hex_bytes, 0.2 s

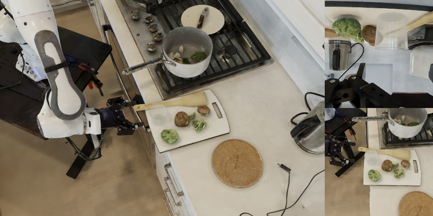R -85 976 556, 87 34 34, -36 0 93, 87. Camera 1083, 0 86 51, 100 0 0

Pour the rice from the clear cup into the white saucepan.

done
